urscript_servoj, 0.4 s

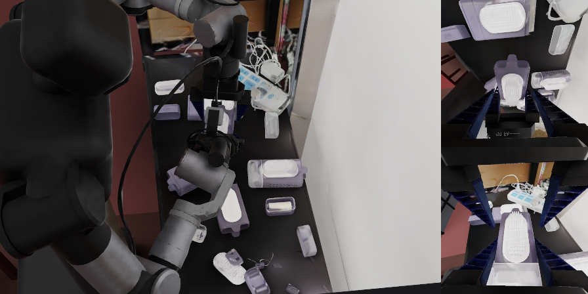R joints -28 -18 46 -102 -43 51 -113, 315 151 110, 21 80 -57, 97 -26 0, 75. L joints -40 58 -34 -110 77 88 -34, 324 175 144, -4 -21 -98, 97 -25 1, 87. Camera 196 -628 1325, 8 52 -85, 99 -16 0
servoj([-0.4941, -0.3061, 0.7996, -1.7794, -0.7506, 0.8885, -1.9791]) # right
rq_move(71) # right
servoj([-0.7039, 1.0156, -0.5919, -1.9158, 1.3455, 1.5293, -0.5995]) # left
rq_move(39) # left

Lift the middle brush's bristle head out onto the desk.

servoj([-0.4945, -0.3068, 0.7992, -1.7793, -0.7520, 0.8878, -1.9803]) # right
rq_move(170) # right
rq_move(227) # left
